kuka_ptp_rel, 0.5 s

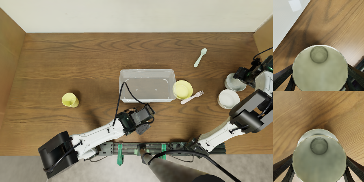R joints -41 119 93 -40 -4 -9, 379 -572 101, 34 -22 -91, -53 -85 0, 75. L joints -62 79 42 -33 -3 -9, 145 7 75, 21 -27 -94, -78 -63 0, 75. Camera 32 31 911, 32 0 -95, 0 -100 0

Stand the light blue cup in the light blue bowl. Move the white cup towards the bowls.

R: PTP_REL {A1 0.03, A2 0.13, A3 -0.16, A4 0.25, A5 0.16, A6 0.24}
R: GRIP(60.0)
L: PTP_REL {A1 0.10, A2 0.03, A3 -0.05, A4 0.02, A5 0.14, A6 0.16}
L: GRIP(59.5)
